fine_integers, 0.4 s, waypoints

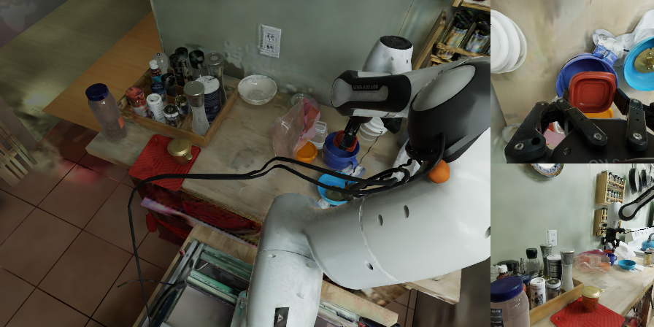R 519 -14 107, 0 8 -100, -100 1 1, 69. Camera -193 -16 878, 53 25 -81, 43 -90 0
51870,-1429,10660,-21692,21968,921,6875

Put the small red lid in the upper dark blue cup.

52070,-1152,10193,-21764,21758,946,4526
